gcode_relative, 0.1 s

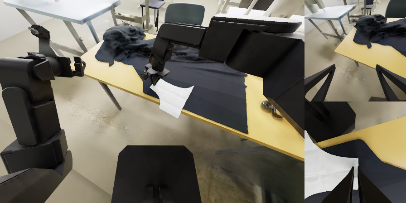R 557 20 18, -18 18 -97, 65 76 2, 8. L 546 361 154, 84 11 -53, 3 -99 -16, 99. Base. Camera 218 27 413, 50 0 -87, 0 -100 0

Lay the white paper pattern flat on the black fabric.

T1 G91 G1 X0.9 Y-1.3 Z1.3 A0.0 B-0.2 C0.0 S0.0
